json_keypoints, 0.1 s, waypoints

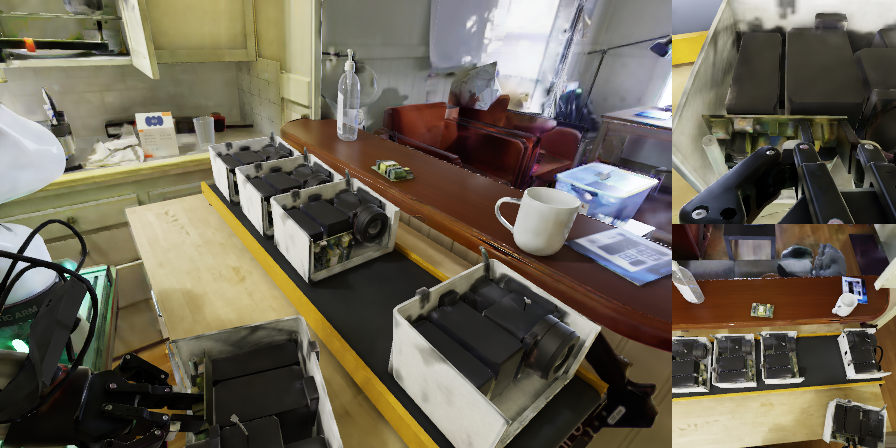R 257 -305 89, 88 -3 -48, -4 -100 -1, 24. Camera 313 -607 496, 32 81 -49, 94 -35 3
{"arm": {"points": [152.0, -301.2, 146.5, 258.1, -282.5, 89.3, 256.6, -326.8, 89.0]}}

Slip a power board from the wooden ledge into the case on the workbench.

{"arm": {"points": [152.0, -307.6, 131.5, 258.1, -303.1, 74.7, 257.3, -323.2, 75.2]}}
